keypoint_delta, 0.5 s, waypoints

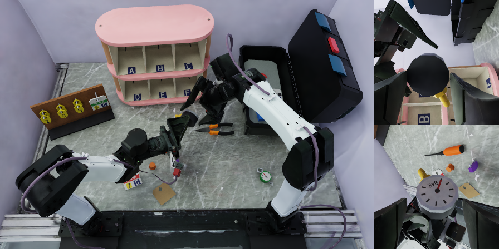R 33 741 494, -54 81 22, 74 58 -33, 72. L 14 759 463, 91 3 41, -7 99 8, 54. Camera 961, 2 85 52, 100 -2 0

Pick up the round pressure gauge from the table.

R495511500502504494496498494 L500500500503460497497540503
